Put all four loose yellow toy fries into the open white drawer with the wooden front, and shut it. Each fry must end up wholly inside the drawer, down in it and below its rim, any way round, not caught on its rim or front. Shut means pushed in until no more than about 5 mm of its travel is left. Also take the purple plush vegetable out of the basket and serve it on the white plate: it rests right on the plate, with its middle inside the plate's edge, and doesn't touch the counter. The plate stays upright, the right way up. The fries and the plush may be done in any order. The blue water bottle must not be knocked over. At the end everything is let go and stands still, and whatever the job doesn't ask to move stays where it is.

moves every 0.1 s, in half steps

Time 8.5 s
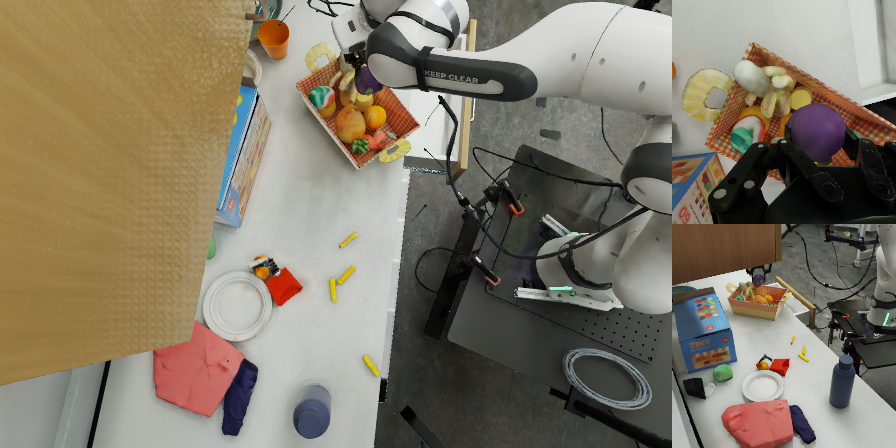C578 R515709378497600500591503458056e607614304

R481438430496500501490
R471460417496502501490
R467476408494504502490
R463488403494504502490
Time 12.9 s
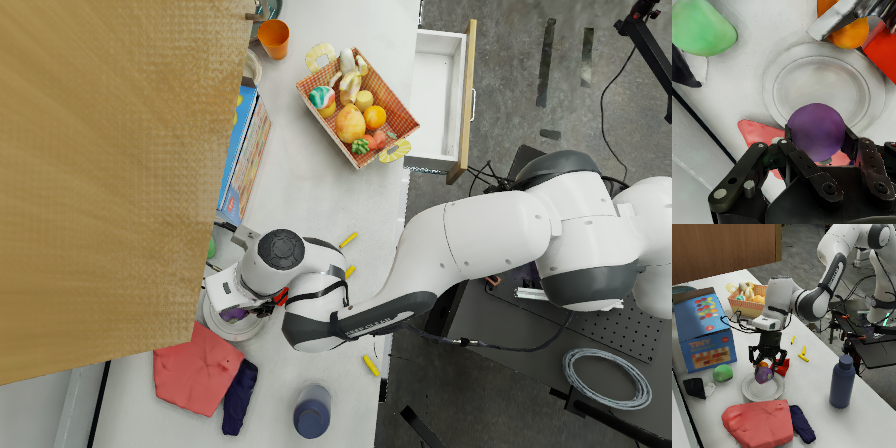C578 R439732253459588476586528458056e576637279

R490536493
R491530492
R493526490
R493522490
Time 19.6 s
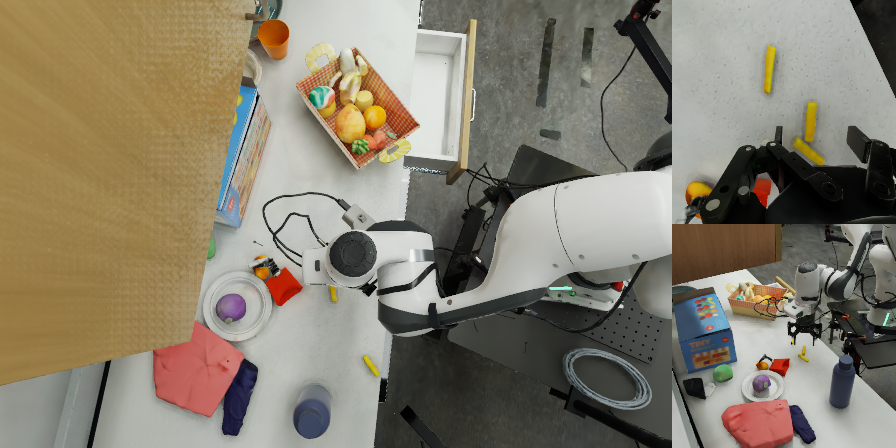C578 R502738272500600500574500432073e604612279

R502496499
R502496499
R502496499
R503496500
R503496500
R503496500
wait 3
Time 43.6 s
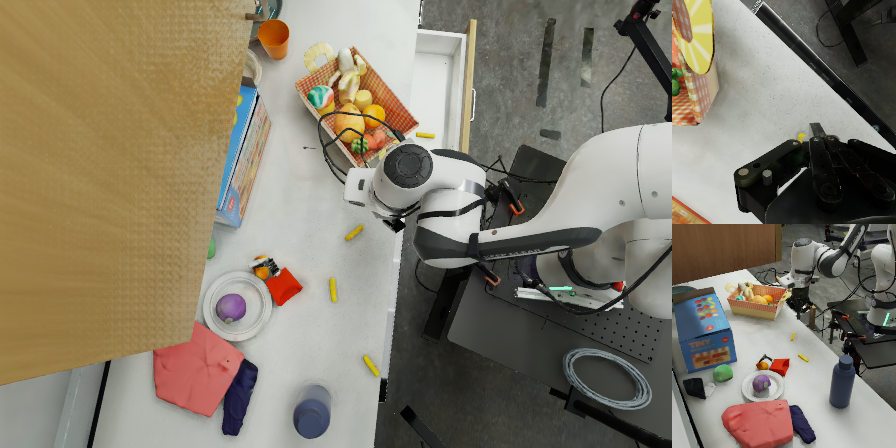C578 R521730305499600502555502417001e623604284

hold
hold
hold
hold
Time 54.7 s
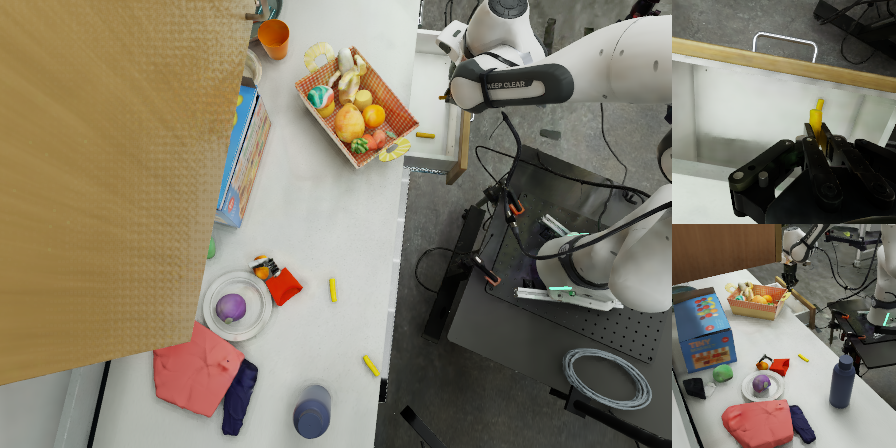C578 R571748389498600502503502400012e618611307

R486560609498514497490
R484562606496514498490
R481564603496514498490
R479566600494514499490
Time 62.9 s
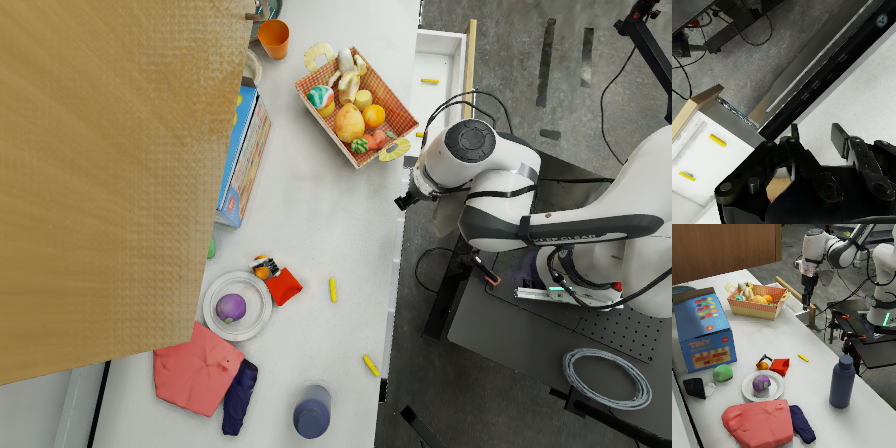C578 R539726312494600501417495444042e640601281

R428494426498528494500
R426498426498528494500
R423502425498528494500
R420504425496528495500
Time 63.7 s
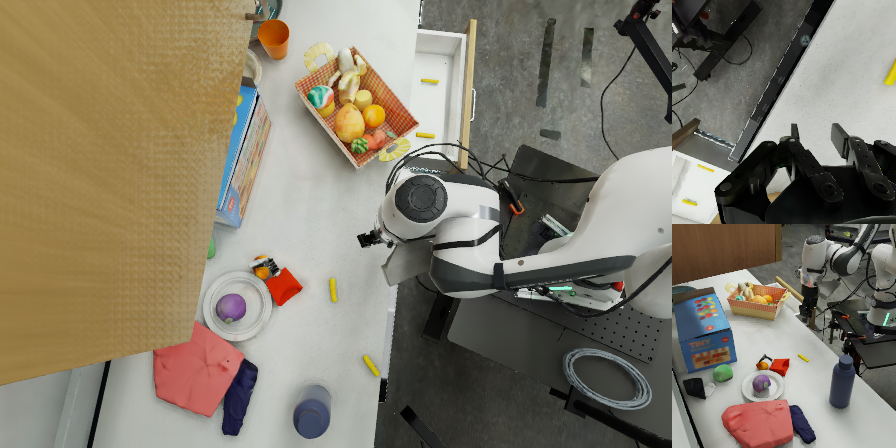C578 R521724289496600500407496464042e628603280

R417508424498526494500
R417512427500528493500
R417512427500528493500
R416516430502526493500
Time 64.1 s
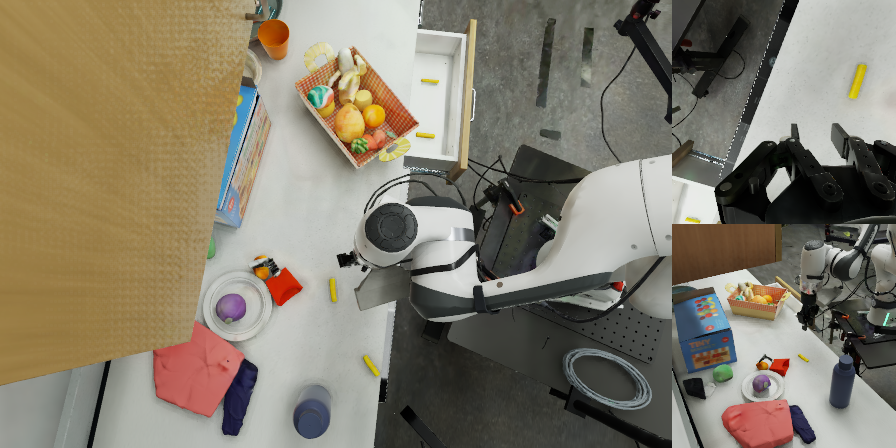C578 R511724278497600499403497474042e620605280

R415520431502526493500
R415530436504526495500
R420536442504524495500
R436534457505518494500
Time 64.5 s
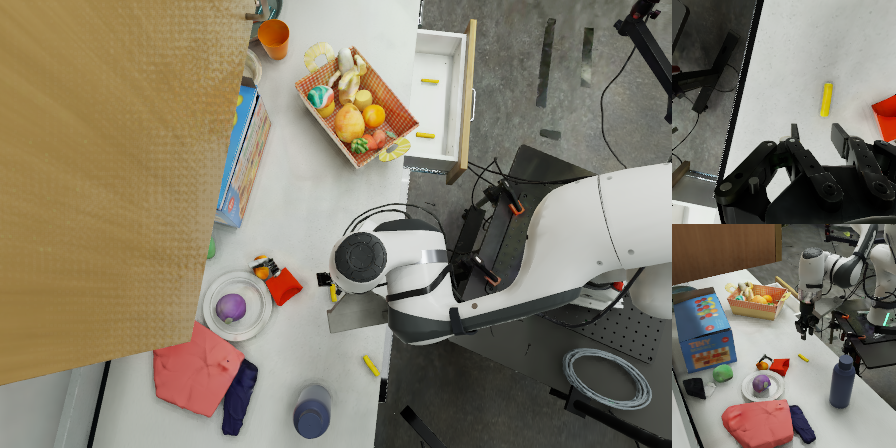C578 R503725268498600498401497484042e612608280

R449542471505516494500
R457544479506512495500
R464544484505512496500
R468540486506510498500
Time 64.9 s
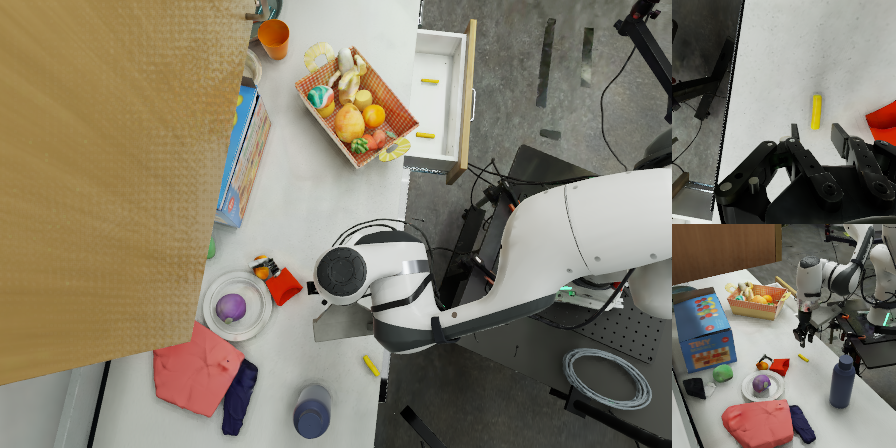C578 R498730263500600497401500489042e604612279

R470534490506508498500
R474532495507506500500
R476532498506506501500
R478532501506506501500
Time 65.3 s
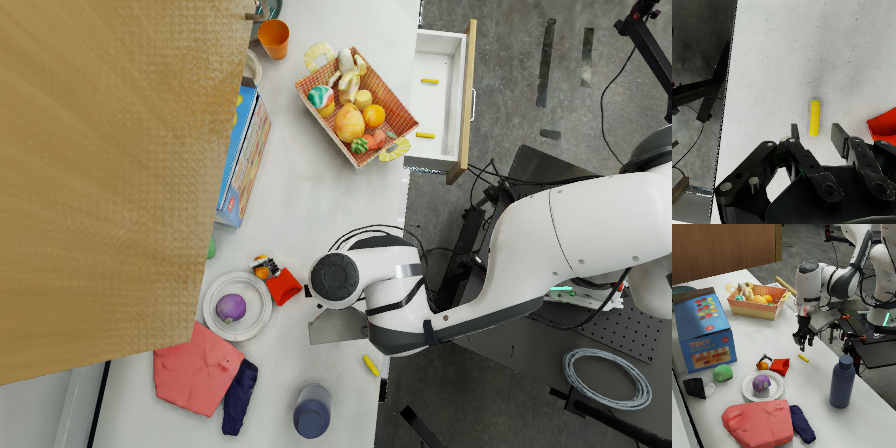C578 R497733262501600498401501490042e602613279

R478532501506506501500
R477532502507504502500
R477526502505504504500
R477522502505504504500
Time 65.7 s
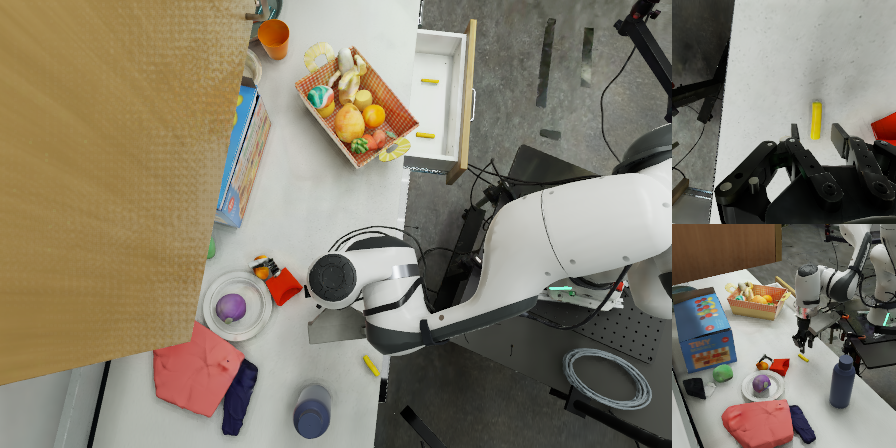C578 R497735262502600498400502490042e600614279

R478518501505504504500
R478516501505504504500
R478514501505504504500
R478514501505504504500
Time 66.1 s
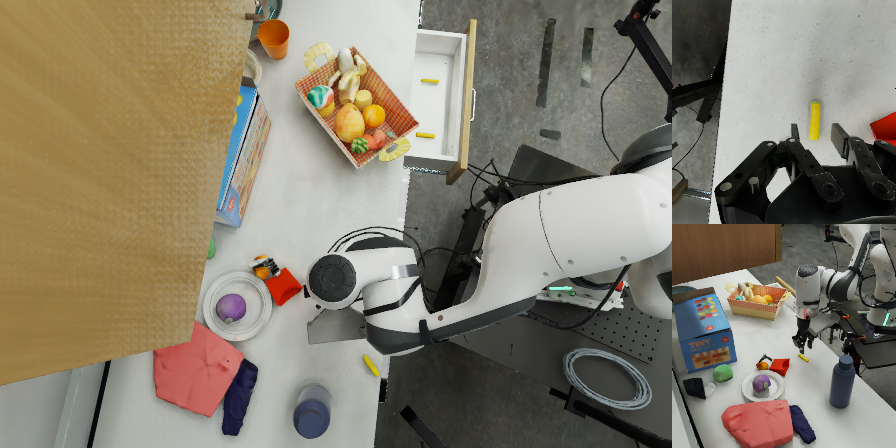C578 R496736262501600498400501491042e599614279

R481514501505504504500
R487512502
R492506503
hold
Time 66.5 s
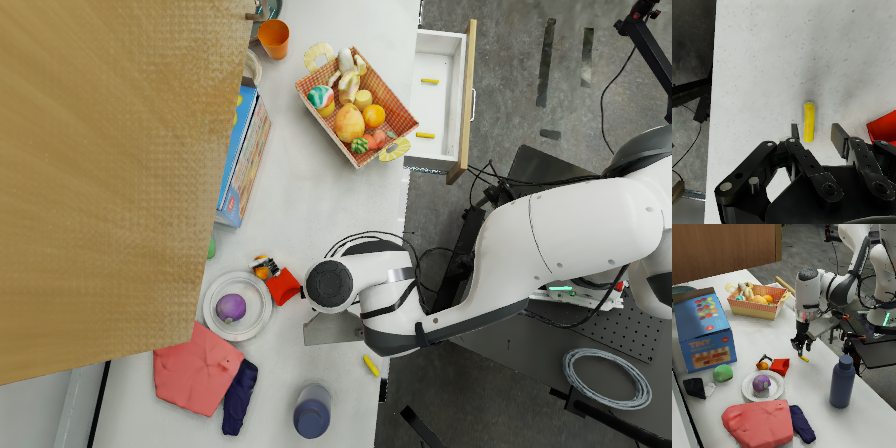C578 R494738262500600500400500492042e598616279

R500496503
R501496502
R504496499
R504498499
R506498501
R506498501
R506498501
R506498501
R506498501
R507512502499498498500
R508522504499496498500
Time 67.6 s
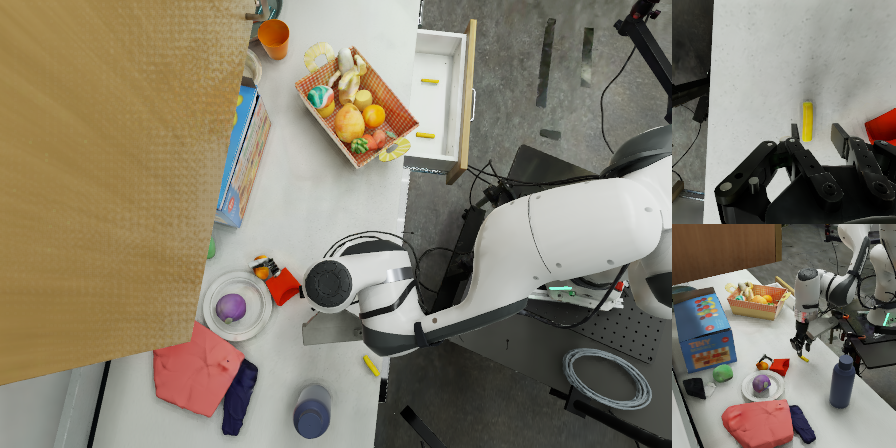C578 R493738262500600500400500492042e597616279

R506530505
R504534505500494500500
R499532506500494500500
R498530504500494500500
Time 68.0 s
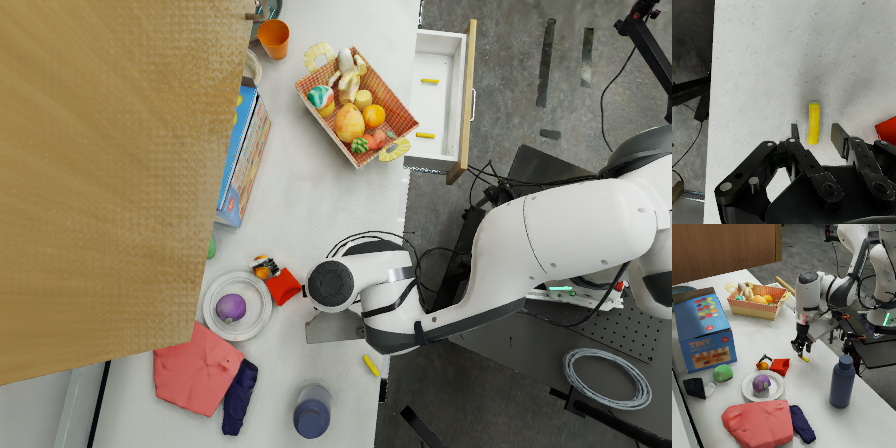C578 R495741263501600501400501492042e597616279

R496530501
R496530501
R494530499
R494526499
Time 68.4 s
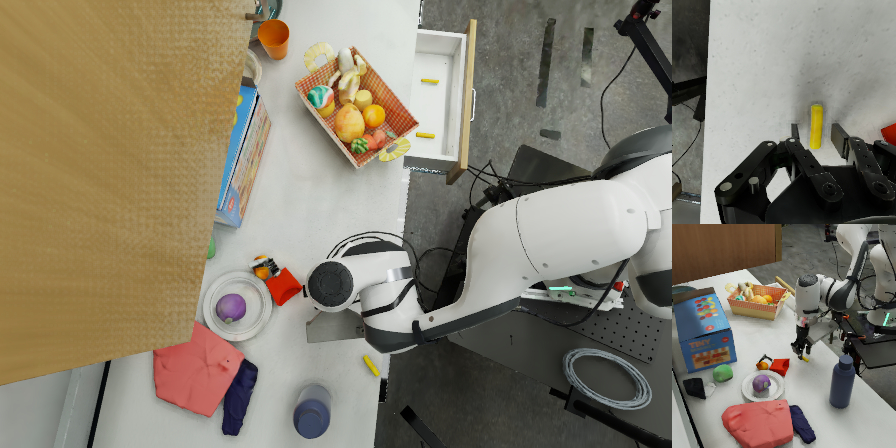C578 R495744263501600501400501491042e595617279

R494520499
R494514499
R494512499
R494510499
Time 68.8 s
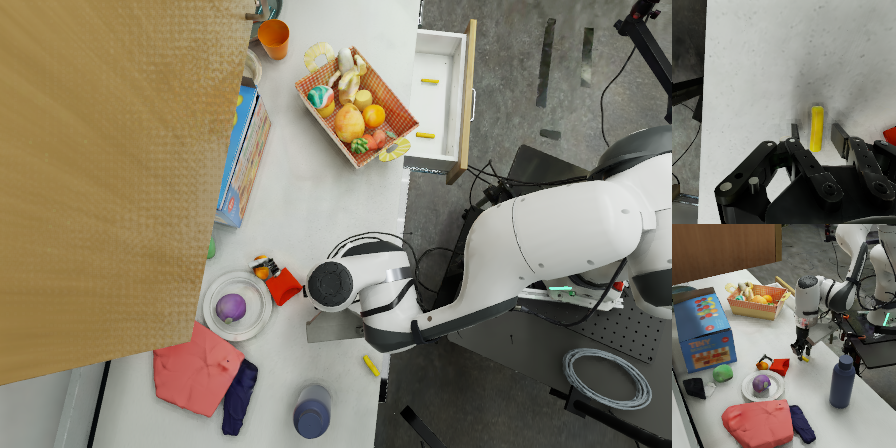C578 R495745263501600501400501491042e595618279

R496510501
R497508500
R498504501
hold
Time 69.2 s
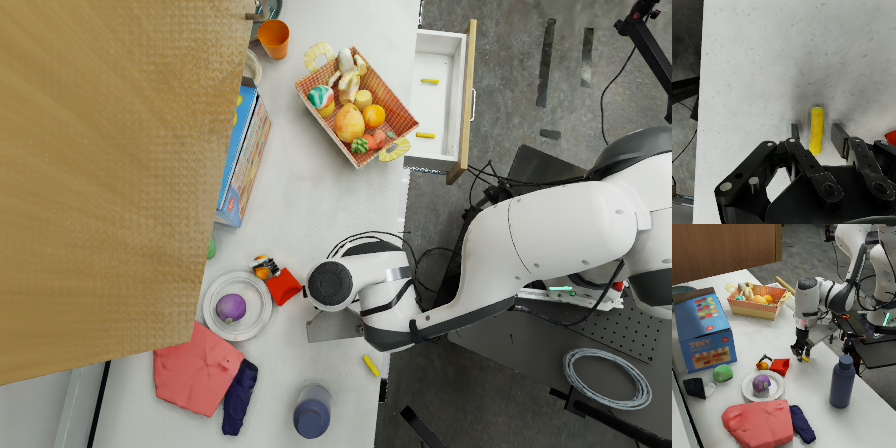C578 R495747263501600500401501490042e594618279

hold
hold
R499498498498500501460
R499498498498500501460
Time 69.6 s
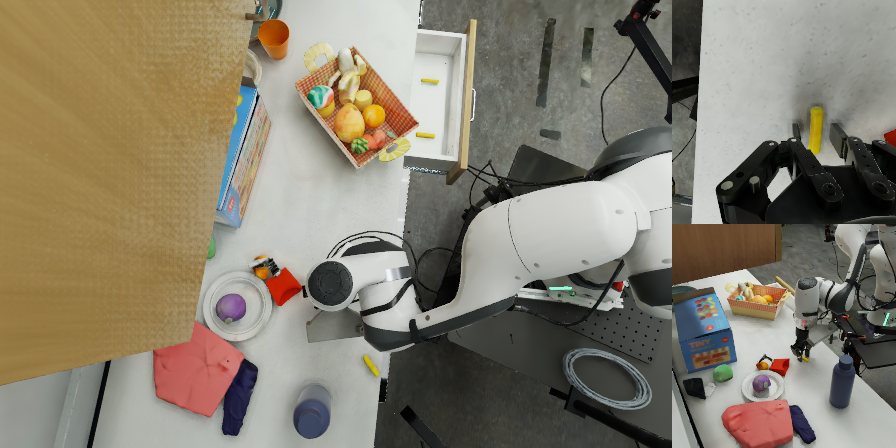C578 R494746263500600500401500489034e594618279

R500498500500500500461
R503500500499500498471
R503500500499500498481
R503500500499500498489
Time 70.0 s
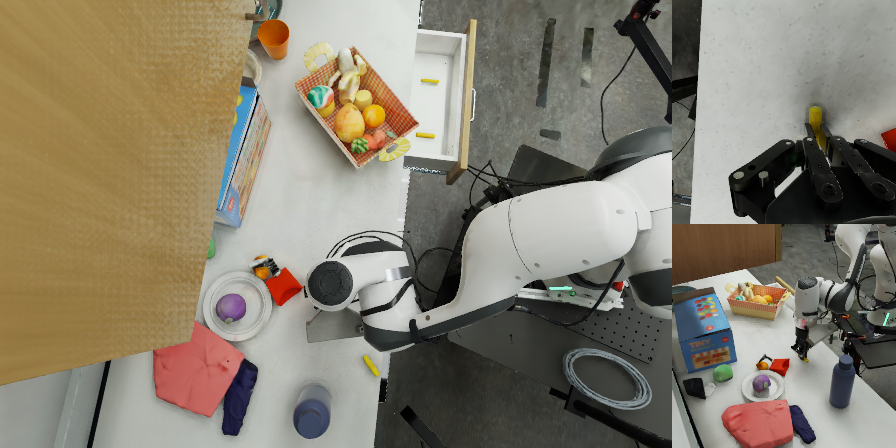C578 R494746263500600500401500489011e594618279

R503500500499502498489
R503500500499502498489
hold
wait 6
R503500498
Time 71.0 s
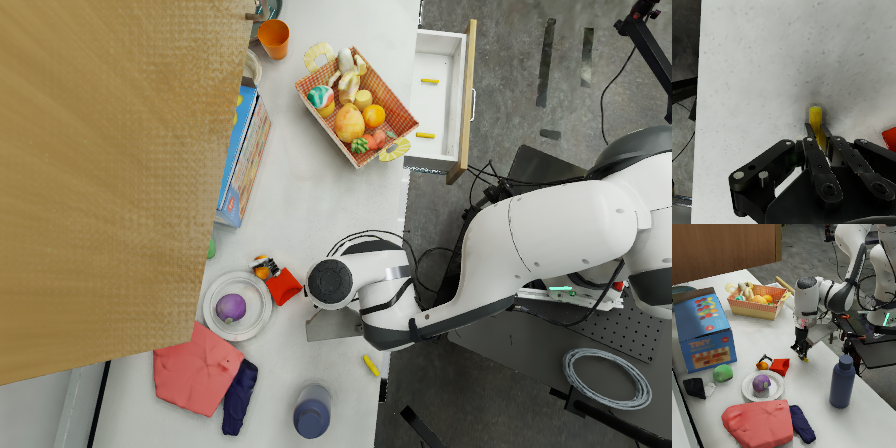C578 R494746263500600500401500490011e594618279

R503500498
R503492498
R503482498
R500468497
R500454497
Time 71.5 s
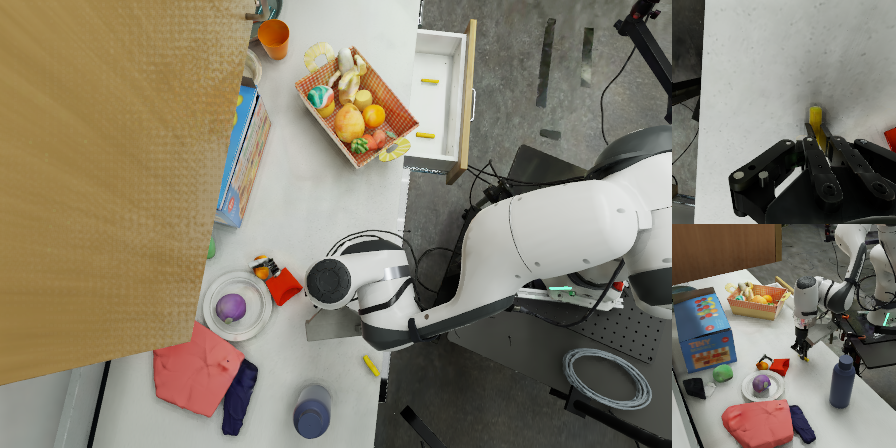C578 R495745263501600500400501490011e595618279

R508430507500496503490
R517412517500492503490
R536412536501488504490
R552420551501484504490
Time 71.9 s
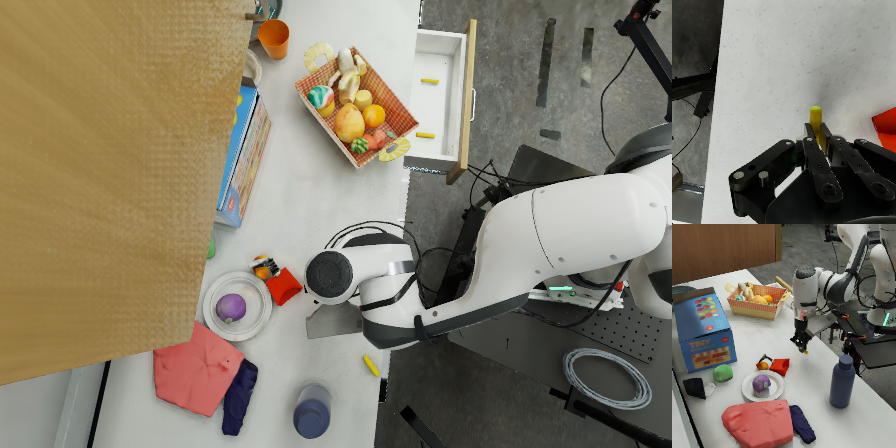C578 R496736266501600500401501488011e600615280

R571442562501482504490
R580458568501480504490
R585470569501478504490
R584476570502478506490
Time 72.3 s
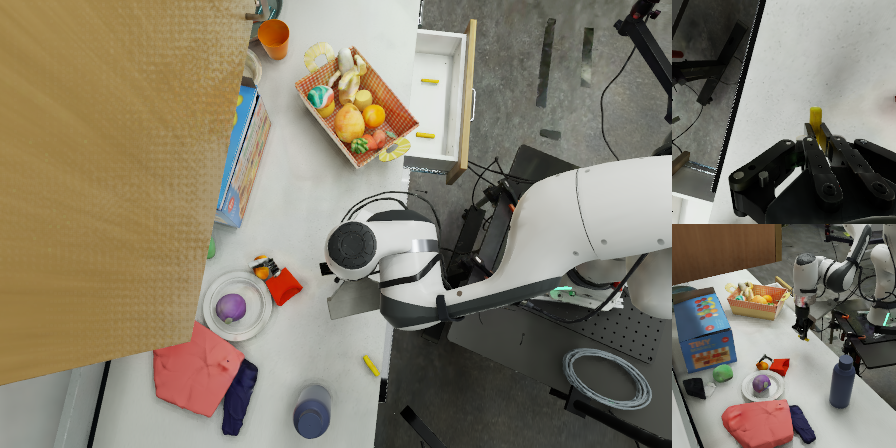C578 R505731276502600500402502479011e609609281

R579480571502478509490
R575482572500478510490
R575484572501478512490
R573486573501478512490
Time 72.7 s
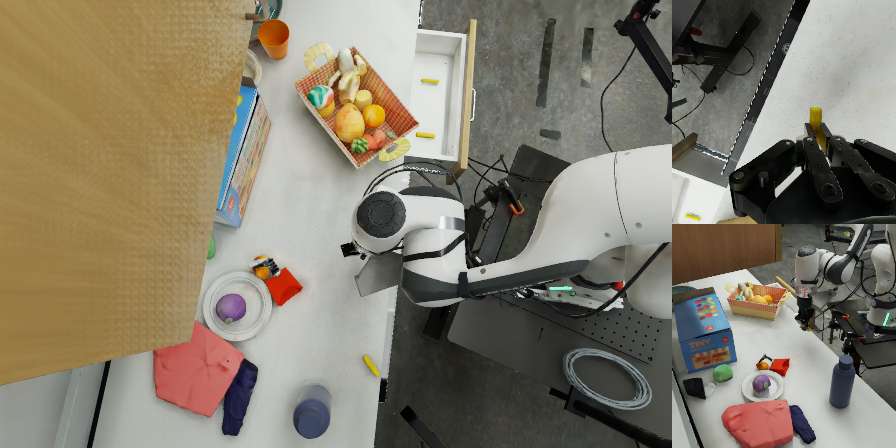C578 R514730286502600499405502470011e617606282

R572486574501478512490
R570488572501476512490
R569488574503476510490
R569490574504476512490
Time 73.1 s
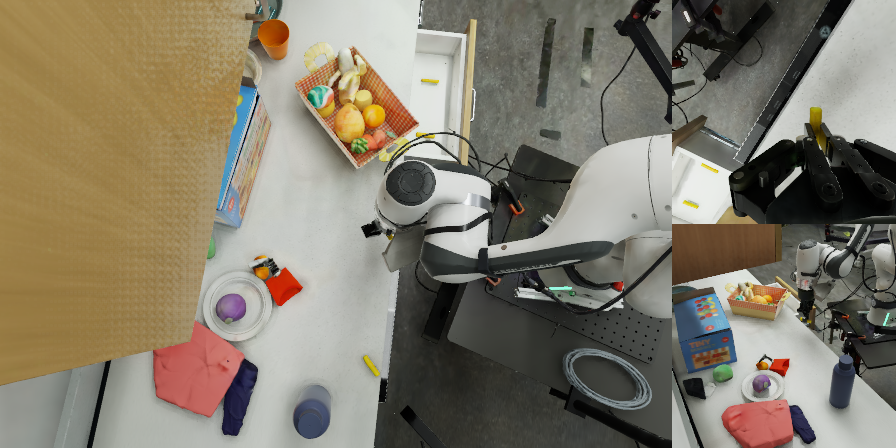C578 R526730298501600499409501459011e626603282

R566490573504478512490
R564492574504478512490
R564494574504478512490
R563494575504476512490
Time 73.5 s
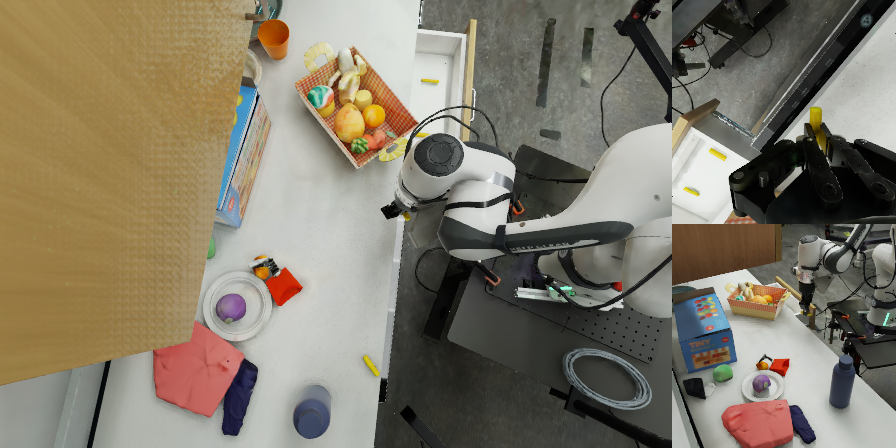C578 R536731310500600499414500450011e633602283

R561496577504476512490
R558496576504476512490
R557498577504476512490
R555498579505476511490
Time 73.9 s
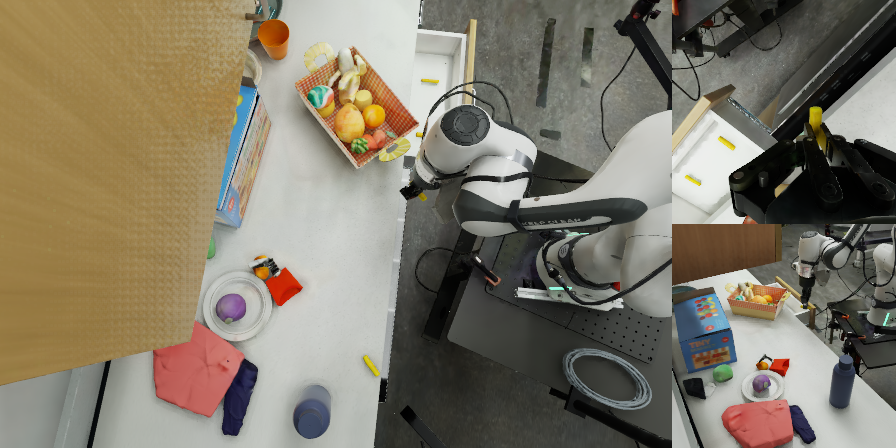C578 R545732321499600498419498441011e638602283

R552500581505476511490
R550502582507474510490
R548504586506474508490
R547508587508474507490
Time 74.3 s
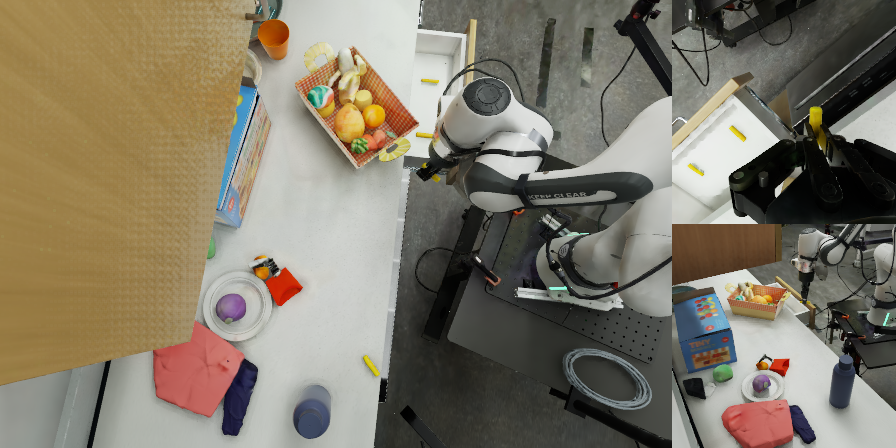C578 R553733333497600497426496433011e640602285

R543510590508474507490
R540514592509474508490
R535518596509472506490
R532524598509472506490
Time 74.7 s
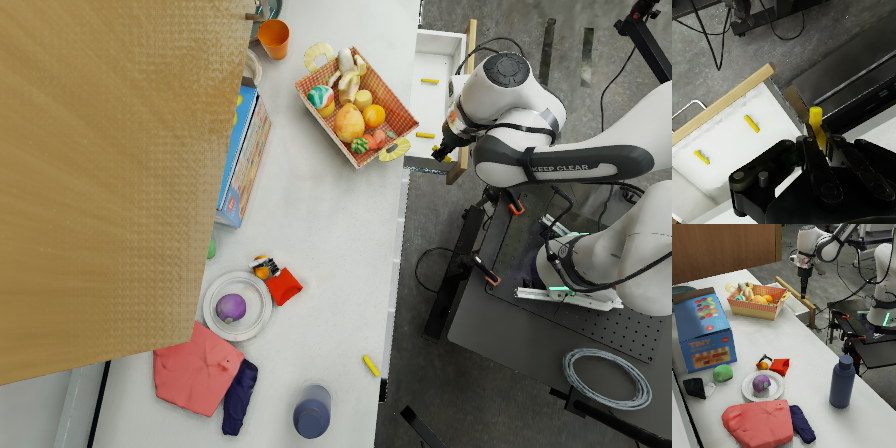C578 R561735345496600497435495425011e641602287

R528528599510472503490
R521530603510474503490
R514530607507474502490
R508532608507474502490
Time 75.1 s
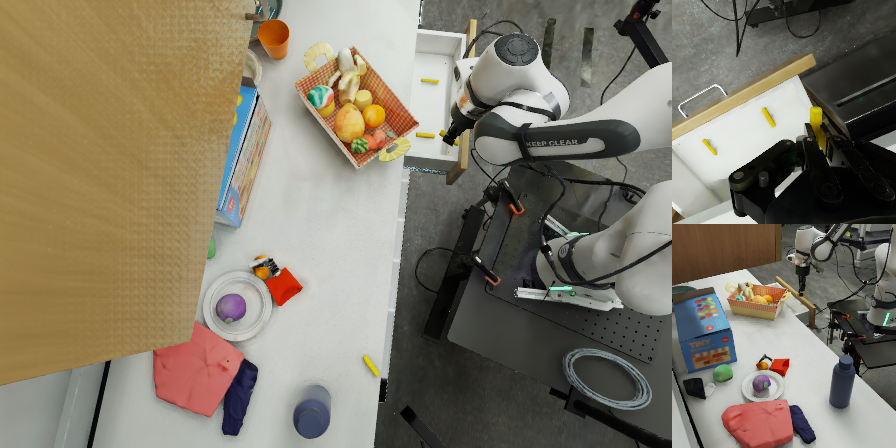C578 R567739357495600497444495417011e636603291

R504536611508474501490
R501540613508476501490
R500544614507476500490
R498546616507476500490
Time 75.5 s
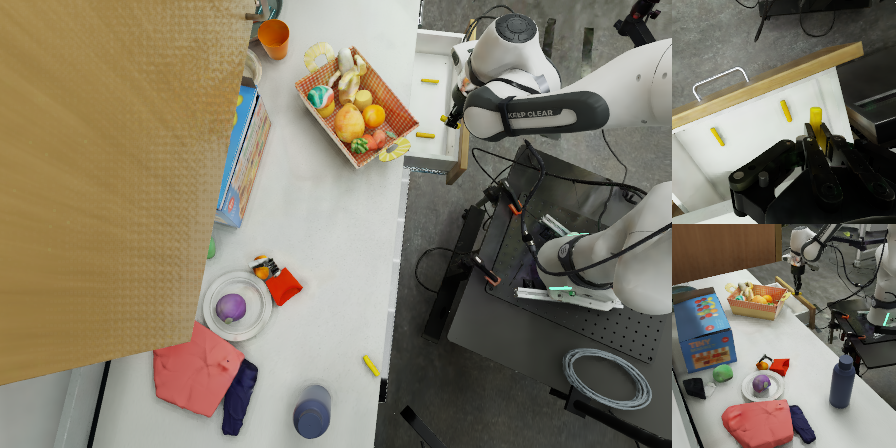C578 R569743368495600497453495412011e629605297

R496548617509476498490
R494550616509476498490
R492552615509476498490
R490554614508476497490
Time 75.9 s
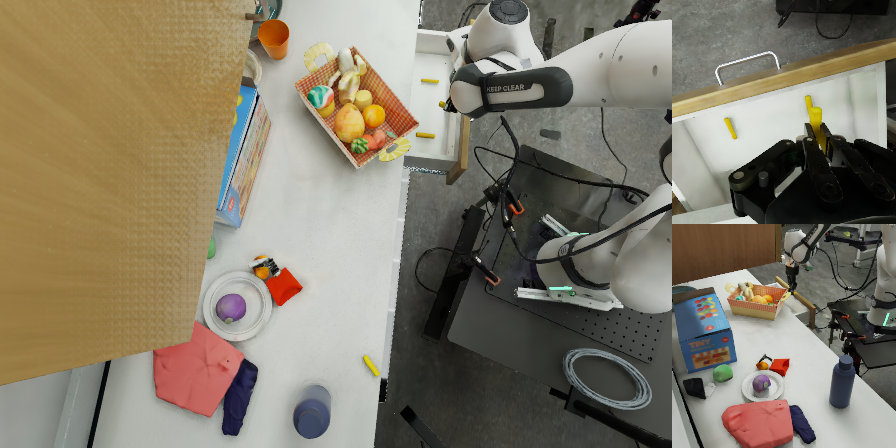C578 R570749381496600497462496407011e619609304

R486556612508476497490
R484556611508476497490
R482560607506476498490
R482562605504476499490
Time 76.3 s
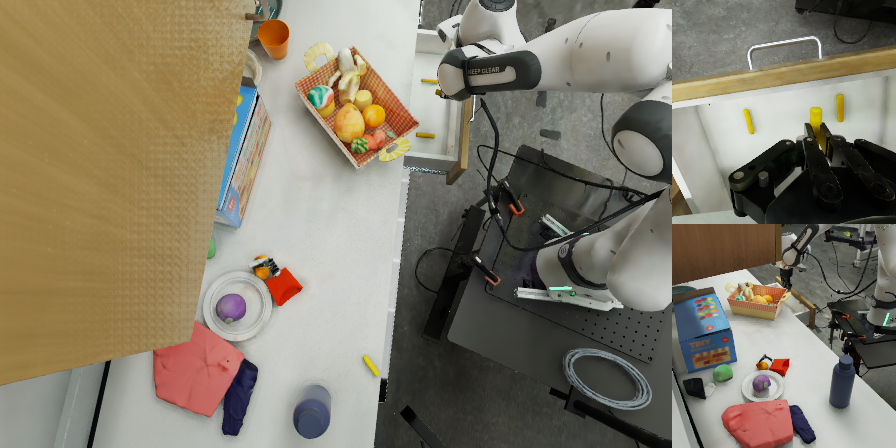C578 R571758396499600498474498404011e610618315

R482566600504478499490
R483570595503480498490
R482578583503482498490
R480580571502486499490
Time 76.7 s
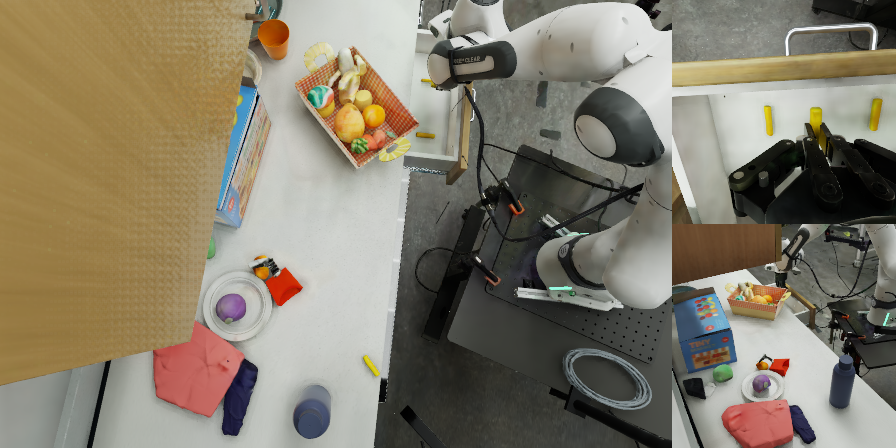C578 R570768407501600498482499402011e605627324

R480566554503488500490
R482558540503492500490
R484548532504494502490
R485540526505496504490
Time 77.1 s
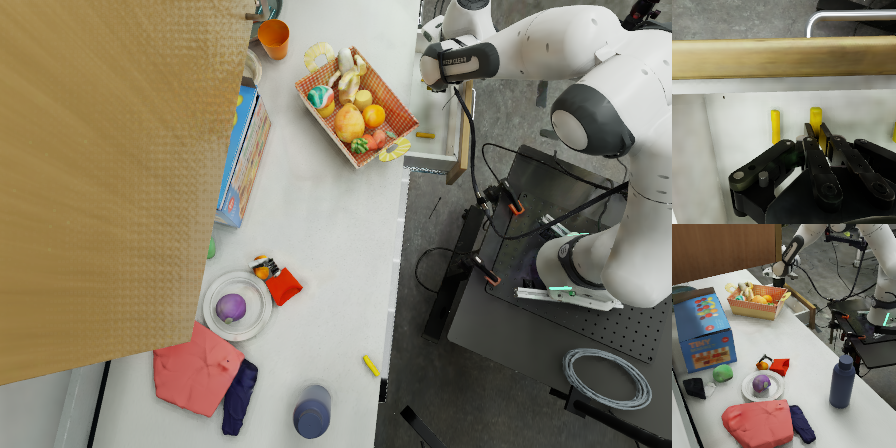C578 R570777410502600497485497401011e602634329

R485534523505496504490
R486528525506498505490
R486524525508498504490
R486522525508498504490
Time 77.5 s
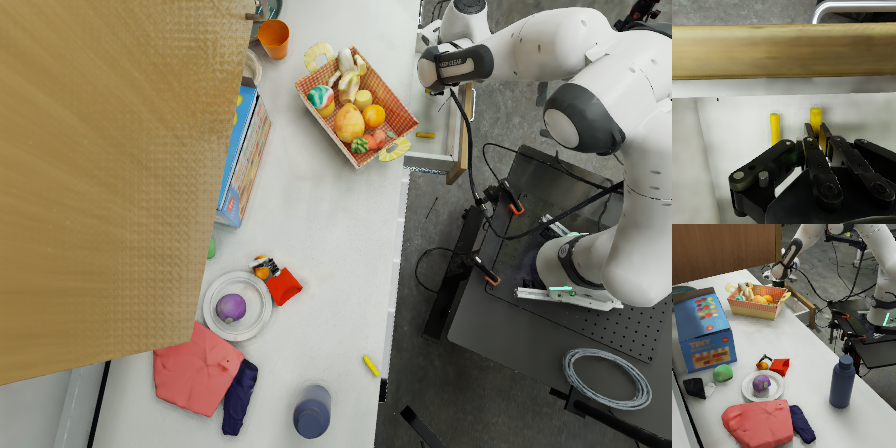C578 R570781410502600496485496401011e601637331

R488520524508498504490
R487520522508498504490
R487518522508498504490
R488512521508498504490
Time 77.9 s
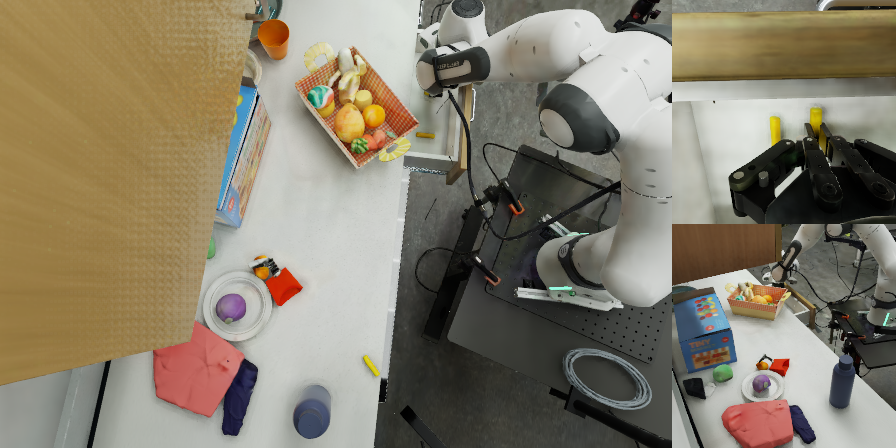C578 R570784410502600496485496401011e600639332

R488508521508498504490
R488502521508498504490
R487500522508498504490
R487498522508498504490
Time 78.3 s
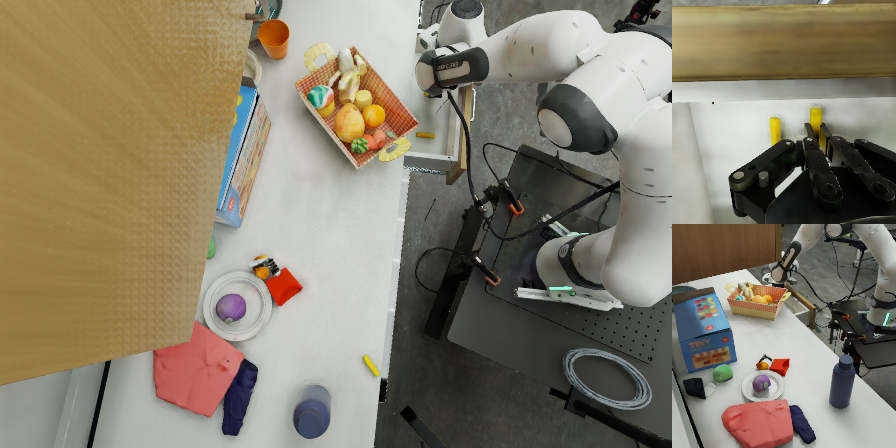C578 R570785411502600496485497401011e600640333

R488500521508498504490
R490500517508498504490
R495502511
R499502506
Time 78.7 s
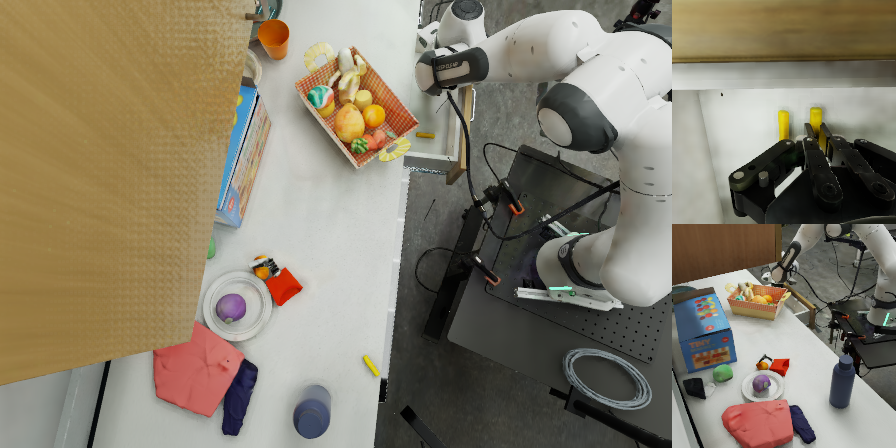C578 R568785413500600499486500401011e600640333

hold
hold
hold
hold
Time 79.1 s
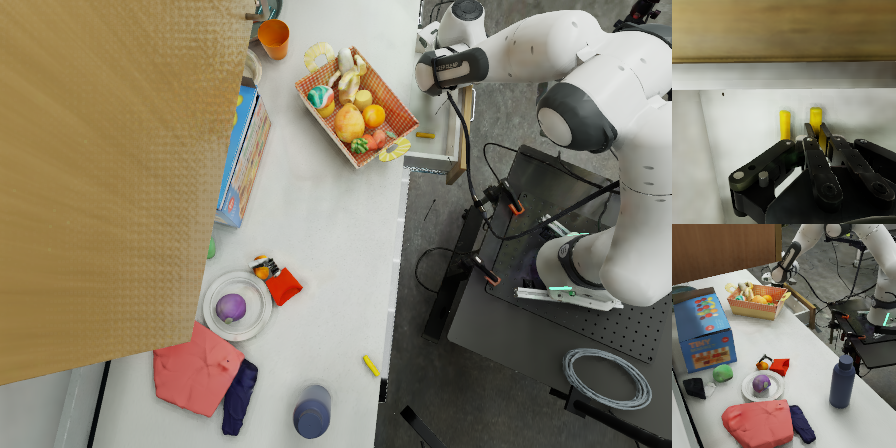C578 R568785413500600500486500401011e600640333

R500498497498500501531
R500498497498500501531
R500484497500500500529
R500470497499500498520
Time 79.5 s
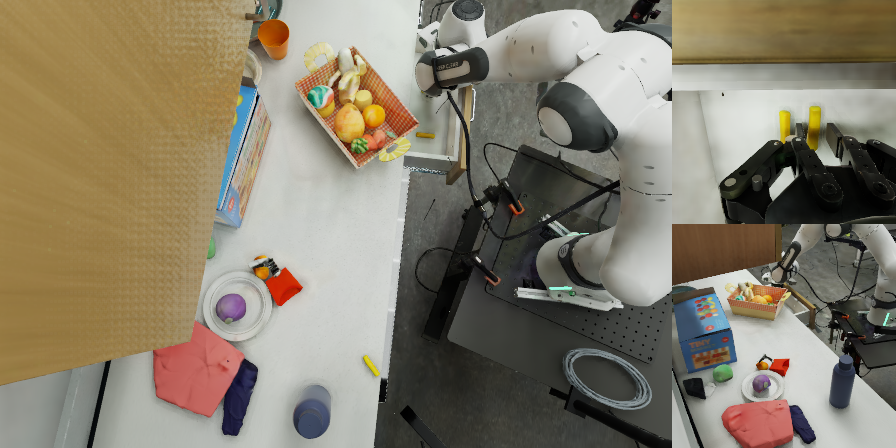C578 R568785413500600500486500401036e600640333

R499448496499500498511
R500430493
R504412475496502498500
R511400457492502496500
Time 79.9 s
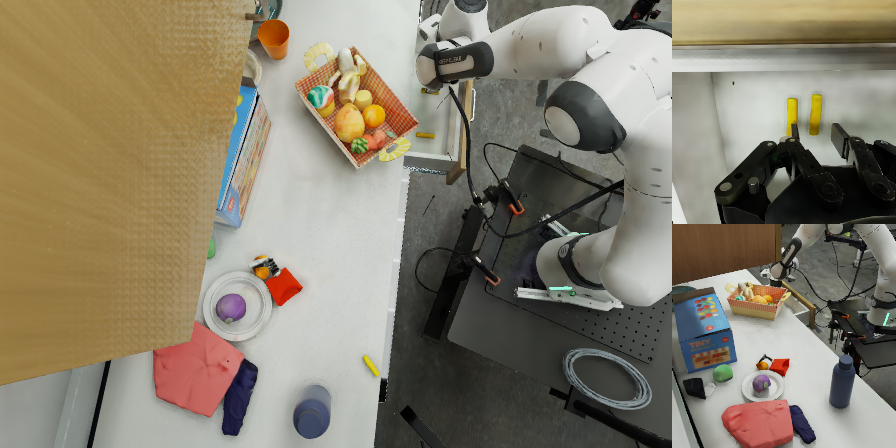C578 R566780415498600501486501401042e601638332

R516398434491504494500
R518398420490506493500
R520406406490508490500
R523412399490510490500
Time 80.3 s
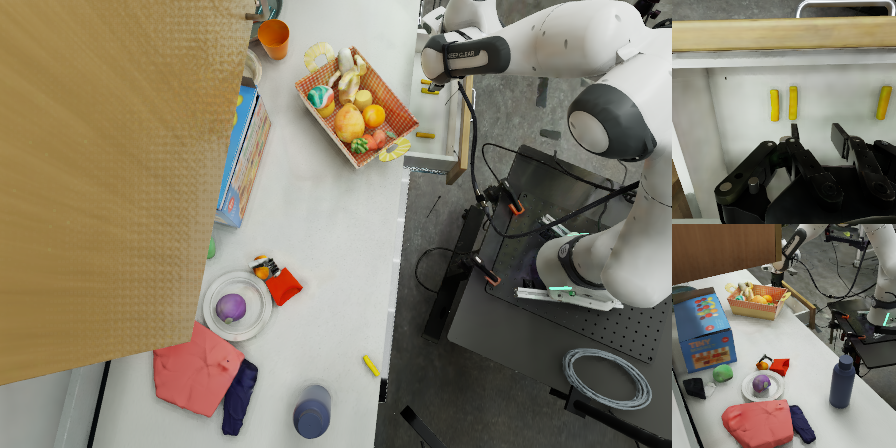C578 R565767409497600498485498401042e605628326

R522418395490512490500
R524422393488512491500
R525424392488512491500
R525424392487512489500
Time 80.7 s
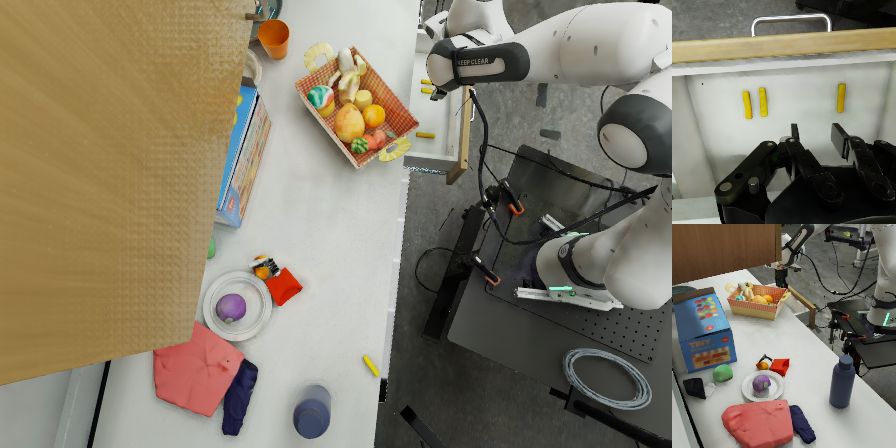C578 R565757395498600493480493402042e609619316

R525426392489512488500
R522428392489512488500
R520432391490512490500
R520434391490514490500
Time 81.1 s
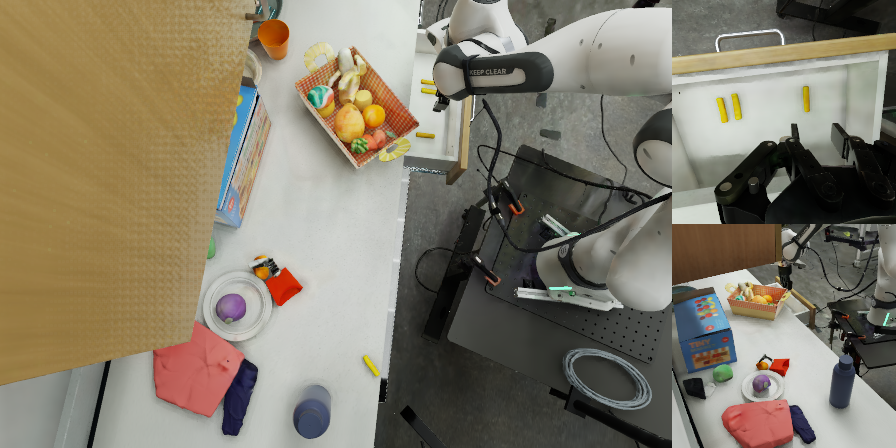C578 R564748382500599488476489404042e615612309

R520438391489514488500
R520438391491514487500
R515442392491514487500
R512444392491514487500
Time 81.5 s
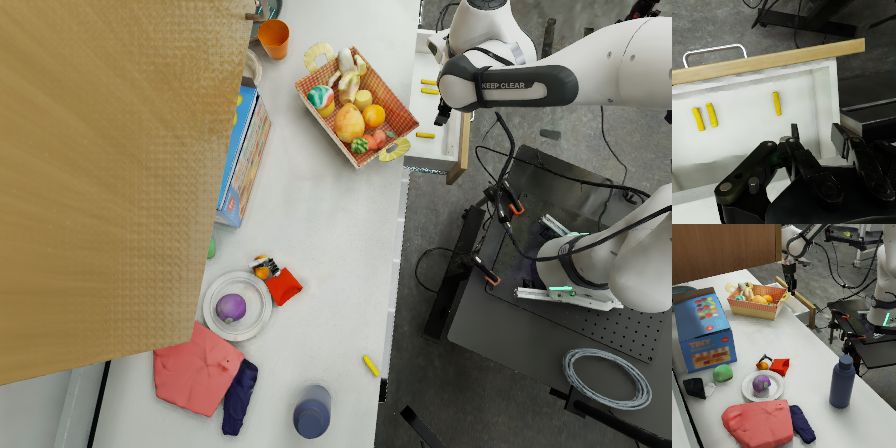C578 R562741369501599483470484406042e621608302

R508448390491512487500
R507452391492512486500
R505456392491514484500
R504458393491514484500
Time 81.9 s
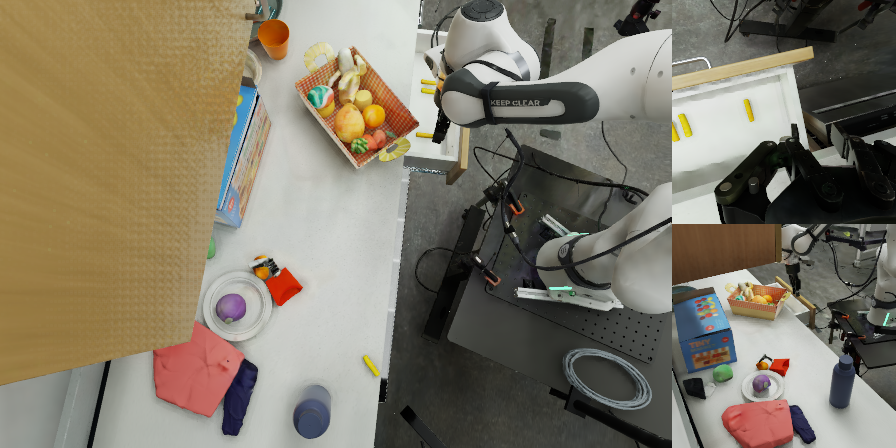C578 R560736357503598479466481408042e626605297

R502462394493514483500
R500464396493514483500
R498468395493514483500
R496470396493514483500
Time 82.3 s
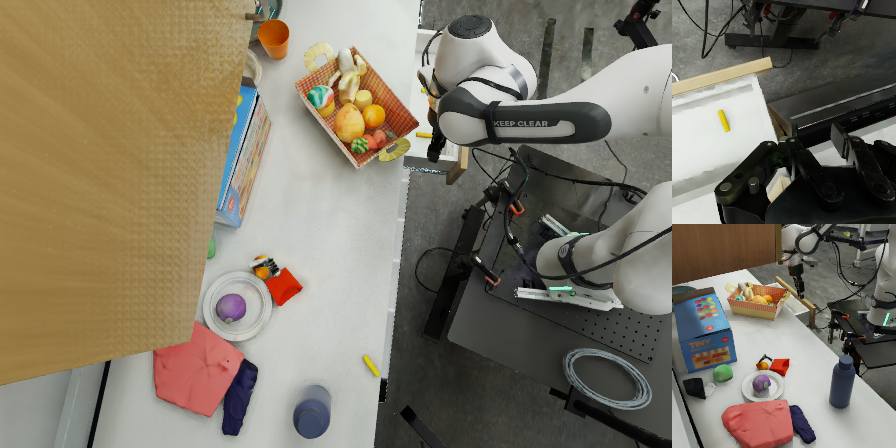C578 R556731341507596474460479411042e629604292

R493472396493516483500
R489474397491516484500
R485476395490516483500
R485478395490516483500
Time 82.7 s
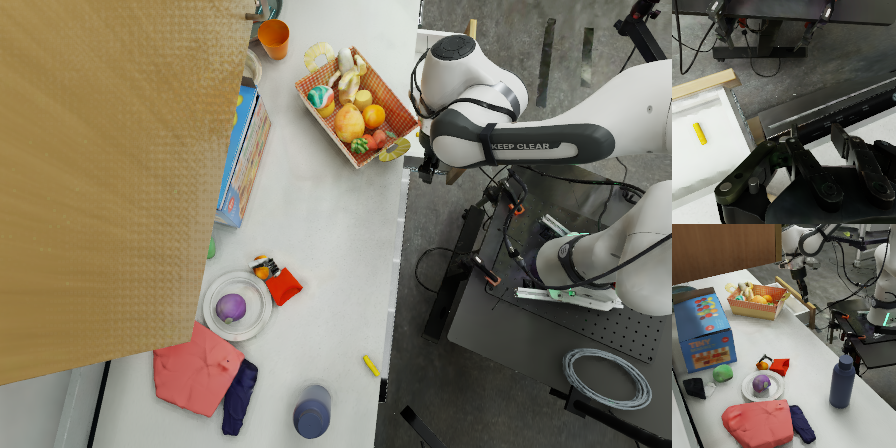C578 R551729327511595470454478414042e629603290

R481480397490516483500
R478478399490518483500
R476478403491518482500
R475480405490516480500
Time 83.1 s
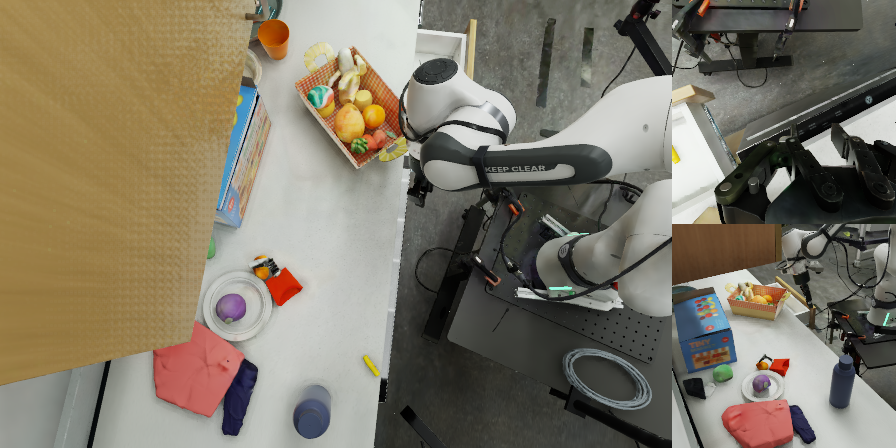C578 R546727312514593465448477418042e628603288

R471484407492516479500
R469488406492516479500
R465494409491516477500
R465496409491514477500
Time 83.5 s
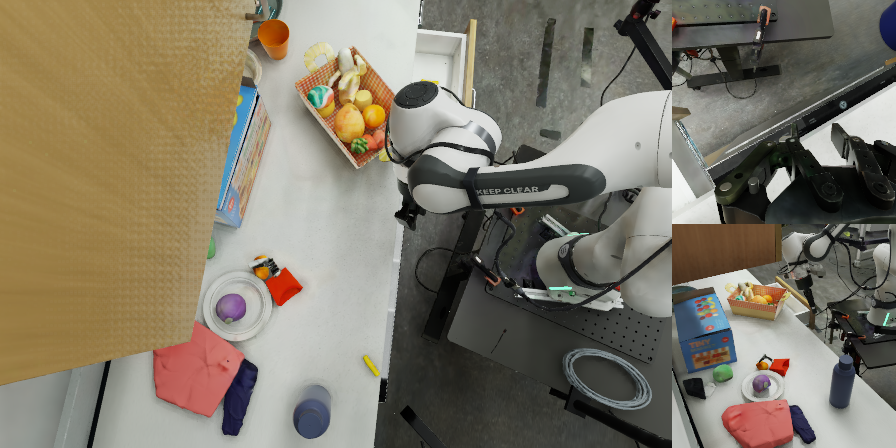C578 R541726299517590460442476422042e626604287

R464498410492514476500
R464498410492514476500
R462498411492514476500
R462498411492514476500
